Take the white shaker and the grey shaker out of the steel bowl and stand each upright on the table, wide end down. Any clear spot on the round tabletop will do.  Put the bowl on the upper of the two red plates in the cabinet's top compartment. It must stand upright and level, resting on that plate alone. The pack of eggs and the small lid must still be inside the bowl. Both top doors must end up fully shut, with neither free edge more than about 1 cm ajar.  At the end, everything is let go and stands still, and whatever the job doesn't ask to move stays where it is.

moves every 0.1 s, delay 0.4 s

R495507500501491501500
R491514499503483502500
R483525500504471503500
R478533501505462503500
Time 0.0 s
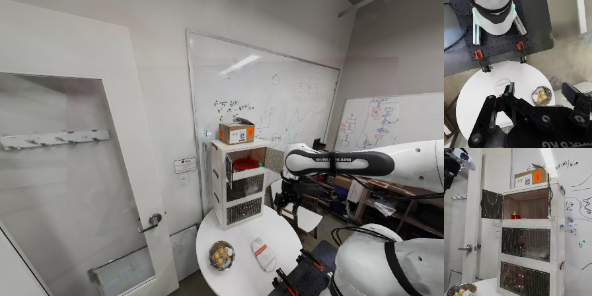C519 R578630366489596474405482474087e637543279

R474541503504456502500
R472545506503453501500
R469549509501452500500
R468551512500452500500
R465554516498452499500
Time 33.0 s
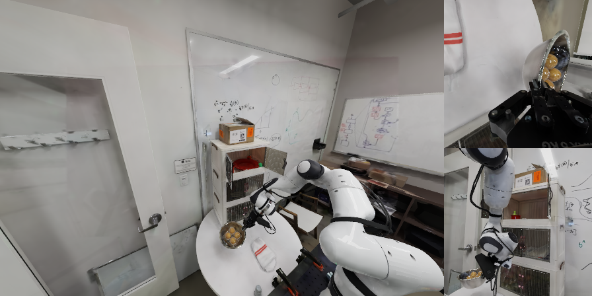C519 R539726430437575481430434473009e627586391

R564410492495526497491
R563413492495530497491e468417408
R562416492495532496491e440422404
R557424492495533495491
R553431491495533494491
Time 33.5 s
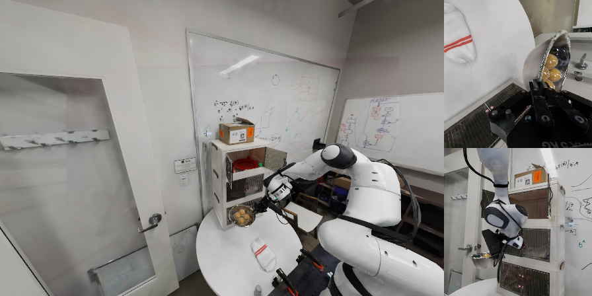C519 R559694437432573498427432492009e637560372

R550438491495536493491
R549442492494538493491
R547448492494539493491
R544452492495538494491
R538462491496533495491
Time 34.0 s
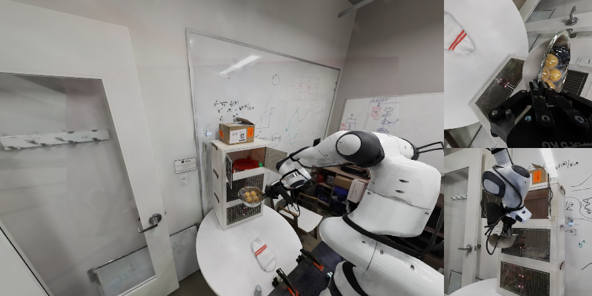C519 R577660445435571527434429526009e622538343

R531471490496528496491e440512452
R523486488496519497491e461510468
R519497488497512498491
R518505489497508499491
R518508490497506499491
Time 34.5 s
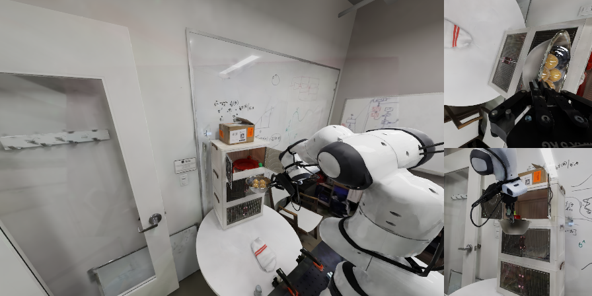C519 R588641448453574549448432552009e594534322

R517508491497506499491
R515508492497505499491
R513506493498504499491
R509504495499503499491
R506501497
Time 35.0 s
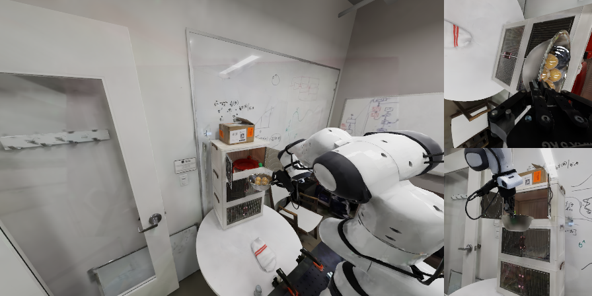C519 R589639447457575551451433556009e587536316

R503500499
hold
hold
hold
R499501501
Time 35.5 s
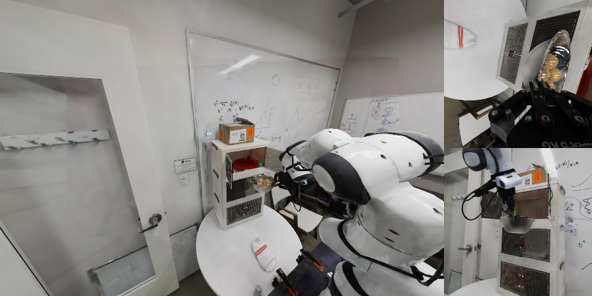C519 R592641445460576551453435559009e587536315

R498501501
R498501501
R498500501
hold
hold
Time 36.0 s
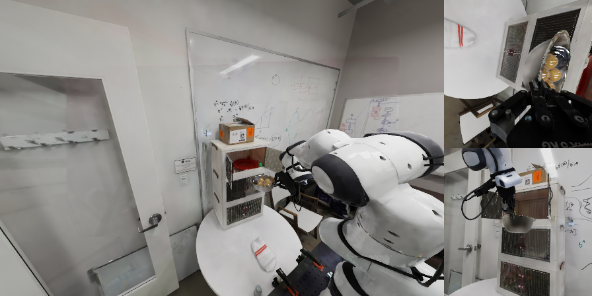C519 R593640445460576552453435559009e586537315

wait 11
R497491502501503501491
R495482503503506501491
R489463505506514503491
R485447505508520503491
R481437506509524503491
R479432507510525502491
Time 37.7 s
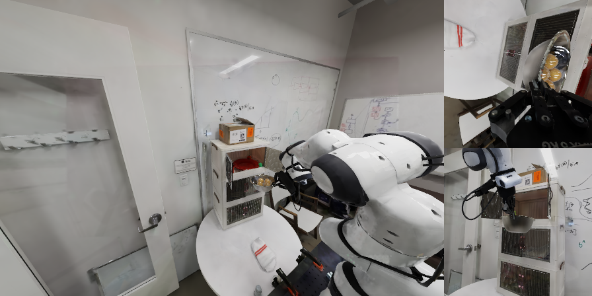C519 R592639446459575553454434559009e584537313

R479441511509523501491
R482451517508520501491
R483469528506516501491e489506503
R484481538504513501491e499497524
R484490553502510501491
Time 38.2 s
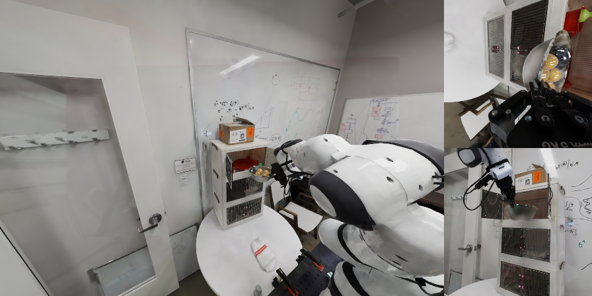C519 R585620451469567567472426561009e577541305

R482495566501509502491
R479496576501508502491
R477494581502507503491
R476491579503506503491
R476489575503505502491
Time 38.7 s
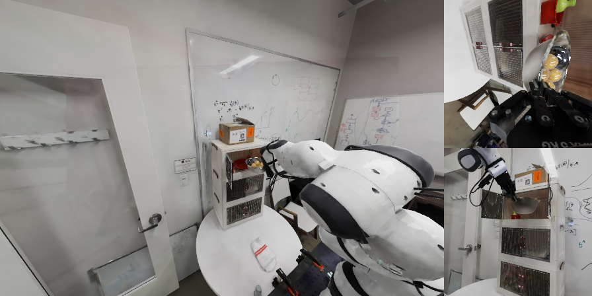C519 R577614461478564574479423561009e572545307

R482495566502502501491
R486503559501500499491
R492514554500497498491
R496520552499496497491
R498522549499495497491
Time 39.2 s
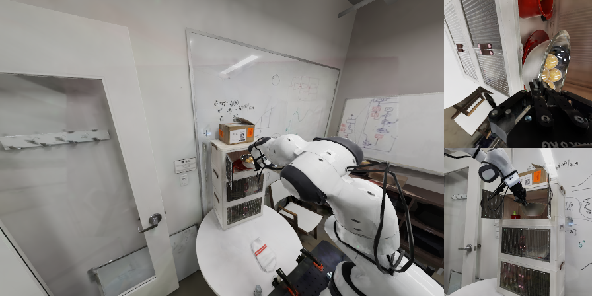C519 R567614489479563575485422561009e570547333

R498522546500494496491
R496520540501494496491
R495519535501494497491
R493517527501495497491
R493514520501497497491
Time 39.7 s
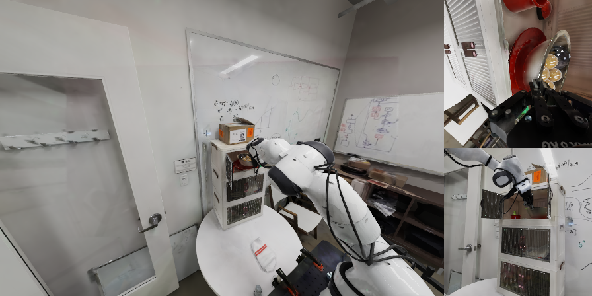C519 R566621506474565571481424563009e568555348

R494512515500499497491
R493511511
R494507508
R495506506
R496506505
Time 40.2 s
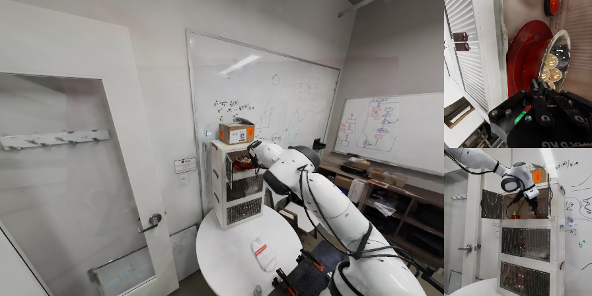C519 R566628513471567568475426562009e567562357

R497506504
R497506504
R497506503
R497506503
R498505502
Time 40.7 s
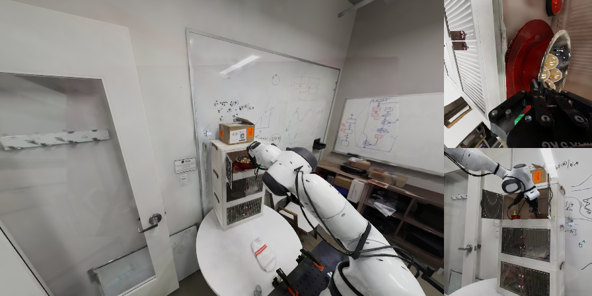C519 R565628515471567569474426562009e566564359

R500505501
R501505500
R502504499
R502504499
R502504498
R501502499499501500514
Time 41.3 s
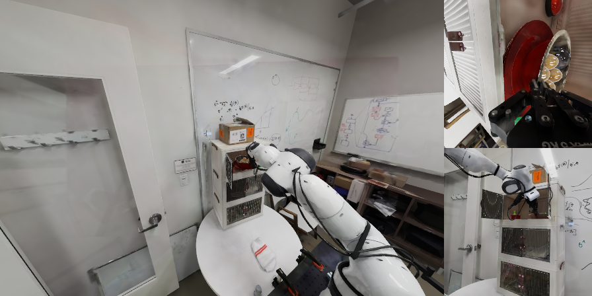C519 R564628516471566569474425561009e565565359

R500500499
R500500499499500499516
R500498499500500499509
R501494499500499499505
R501491499
R503485493
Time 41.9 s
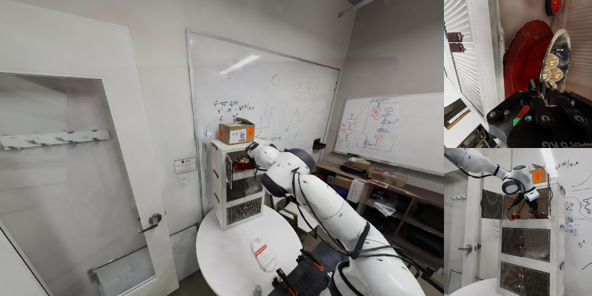C519 R563629516472567569475426562020e565566360

R505479487
R508474479
R509470470
R515472455500499502500
R520475442e515453451
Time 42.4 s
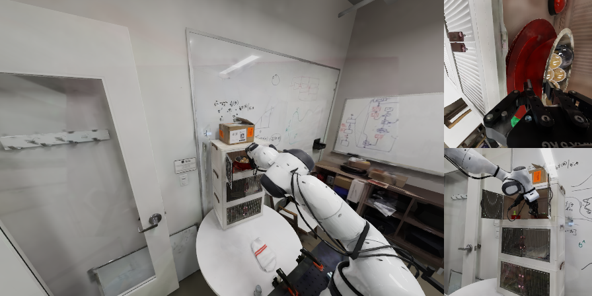C519 R564630516473567569474426562029e565565359

R528476430500498503500e524444442
R533478421501497503500
R535474423501497503490
R534473426500496504490
R531473434499495505483
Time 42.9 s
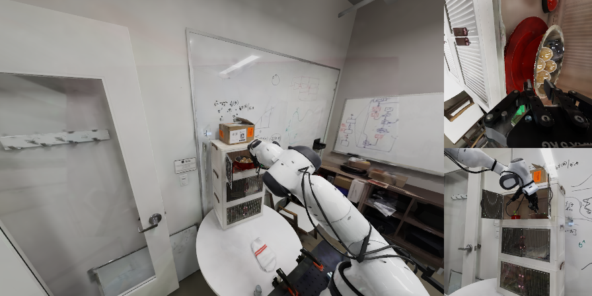C519 R571620507475566571475425561029e567558350

R529475442499495505491
R526483452499495505486
R522490459498495503493
R516499467497495502492
R512503472497496500500
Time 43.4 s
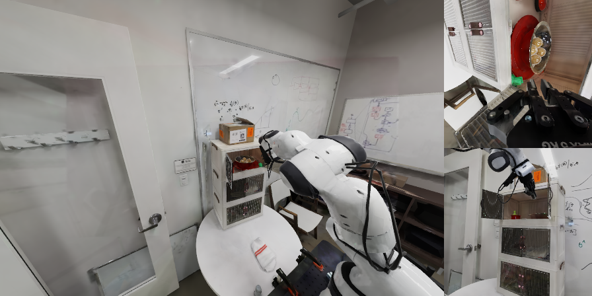C519 R584602489476561575476421557013e574545332

R507511478497496499500
R504516482496497499500
R501520484496497499500
R501521486496497499500
R501521486496497499500
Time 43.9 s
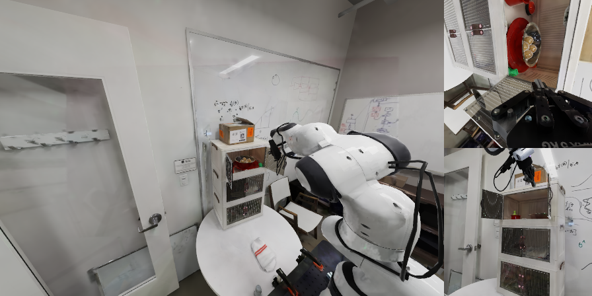C519 R592591481472558576480418554000e579540321

R502520487496497499500
R502517489497498499500
R502512493
R500506497
hold
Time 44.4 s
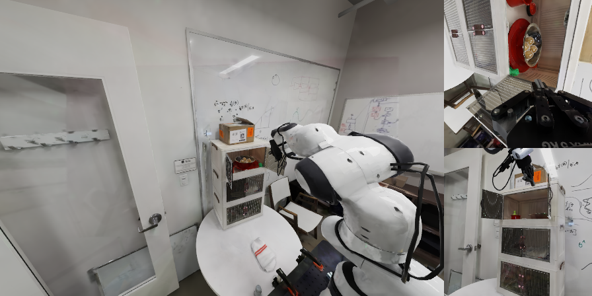C519 R592592478471559575478419555000e579540320

hold
R499498501
R500498501
R500498501
R500498501
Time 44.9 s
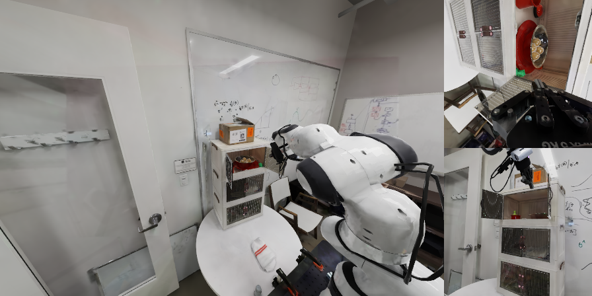C519 R593596476471561574477421556000e579540319

R500499501
R499499501
R499499501
R499499501
R500499501
R500499501
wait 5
R508492500
R515484499
R530468496
R542457493499501501500
R549455496499502501500
R551459500499503501500
R553475514499503501500
R556489526498502501500e547486529
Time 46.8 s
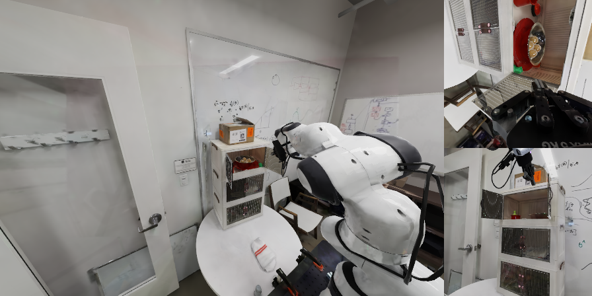C519 R598590476470560574476420555000e580539319

R554500534498501503500e561484534
R551505539498500504500
R540515538500500505500
R528523533501500504500
R512536526501500504500
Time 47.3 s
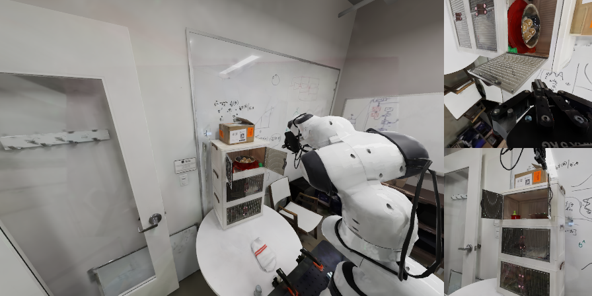C519 R620578478474561575475421556000e587537323

R501546519
R490542510
R485538502
R473525490
R461515480501502499500
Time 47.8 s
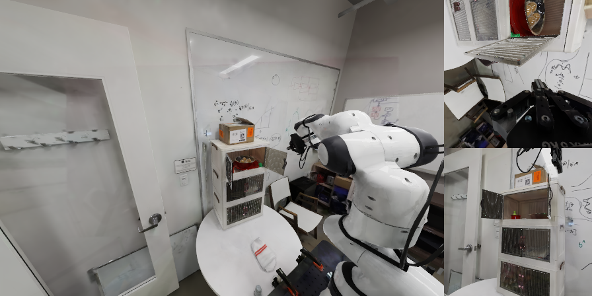C519 R630588488472561574478421557000e604534332

R447508471501504498500
R439504463501506497500e430508460
R433502464501507496500e432510457
R432501468501508496500
R432501481501509497500
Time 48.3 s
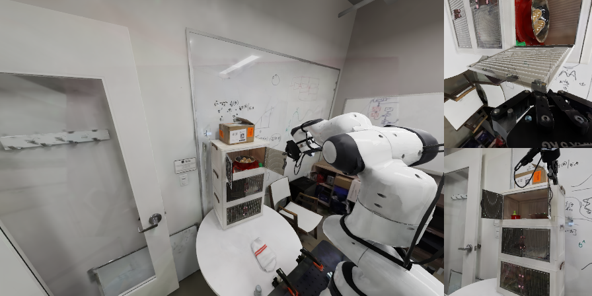C519 R620597486468559574480419556000e604534331

R433503491501510499500
R436504507501510500500
R438505519501509501500
R446502531501508502500e496505529
R455499540502507502500e492508537
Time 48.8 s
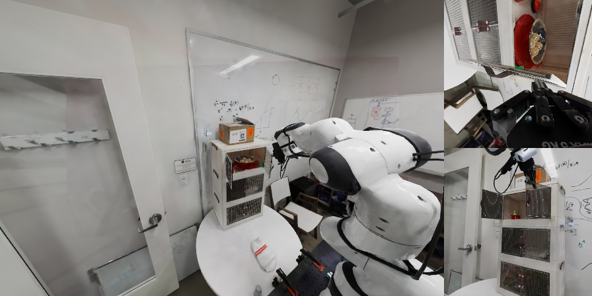C519 R594596479472559576479419555000e588536322

R467497542502507503500
R475494542502506504500
R485493536501505503500
R491494531501505502500
R494498525500504501500
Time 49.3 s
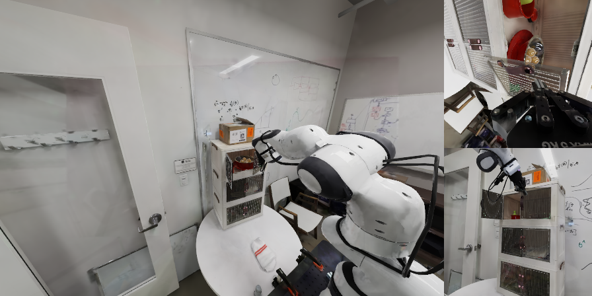C519 R568599486479558578482419555000e580540326

R495501521500503500500
R497502515
R498502511
R499501508
R499501506
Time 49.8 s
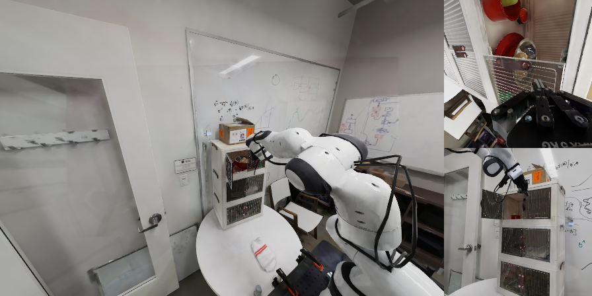C519 R564597495479557580485418555000e576543333

R499501506
R499501506
R499501506
R499501506
R496496496499502500500
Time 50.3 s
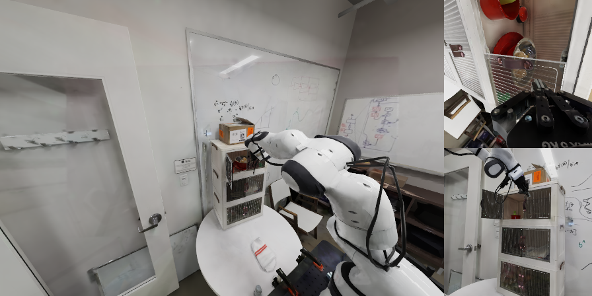C519 R563597496480557580485418555000e574545335

R494490486
R487480466497502499500
R482474447495501499500
R470474430494501499500
R462476421494501499500
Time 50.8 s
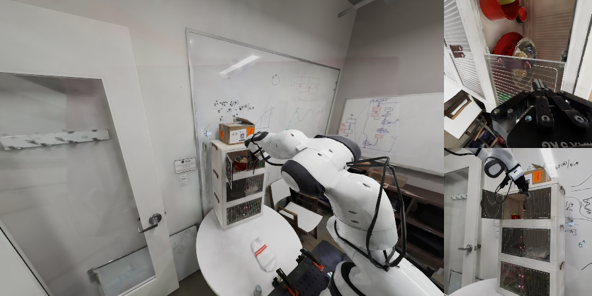C519 R563597496480557580485418555000e574545333

R454481417494502498500
R451484416494503497500
R450486416495504496500
R452487417495504496500
R454490424496504496500
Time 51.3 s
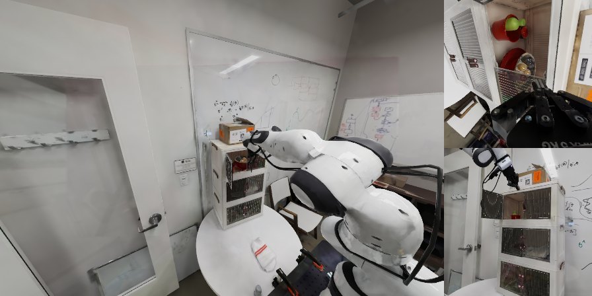C519 R549585475476562574483422560000e571545312

R456491432497504497500
R453497449498504498500
R448502464498504499500
R450508479499504499500
R453511490499504499500
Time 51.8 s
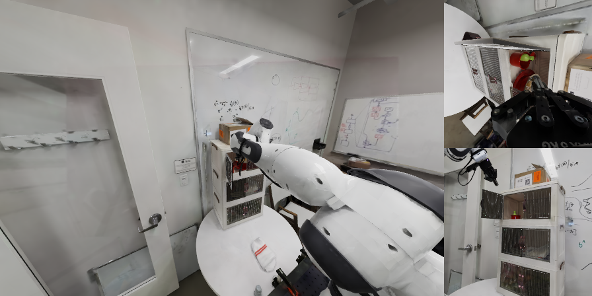C519 R527578448477567570480426564000e564555290

R468525500499503500500e488511505
R481537507499503500500e489508507
R495546512
R503548514
R517539514
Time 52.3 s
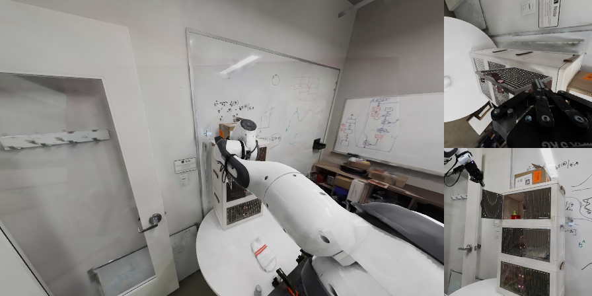C519 R505581433479569570479427566000e559565280

R527528513
R546514515
R559507518501500502500
R567503525502500503500
R570503531503500504500
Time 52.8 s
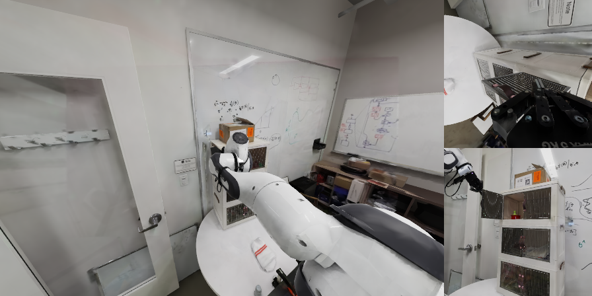C519 R506596436483570569480429567000e557566282

R565504542505499504500
R561505551506499504500
R550505562506499504500
R540506569506499504500
R525505573506499505500
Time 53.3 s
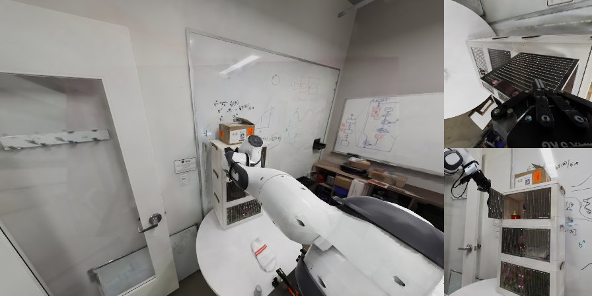C519 R528596446484566573483425564000e558562287

R512501574507499505500
R501497566505499505500
R495494557504499505500
R490492544503499504500
R488492534503499503500
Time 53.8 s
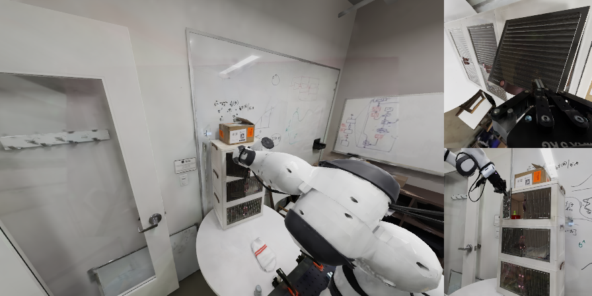C519 R545599469485560578485420558000e561553305

R488494524502499502500
R489495518
R493496512
R495498508
R497499505
